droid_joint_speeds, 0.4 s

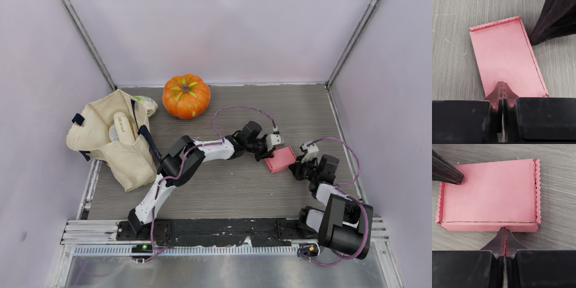R joints -20 65 9 16 -37 -17, 256 -299 26, 78 35 -52, 33 -93 -14, 0. L joints -52 134 93 9 31 18, 302 -218 45, 3 -88 -47, -100 -4 0, 0. Camera -168 12 962, 50 1 -87, -1 -100 -2

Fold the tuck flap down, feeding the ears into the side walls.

[0.02, 0.05, -0.01, 0.06, 0.02, 0.02, 1.00, 0.00, 0.00, 0.00, 0.00, 0.00, 0.00, 1.00]
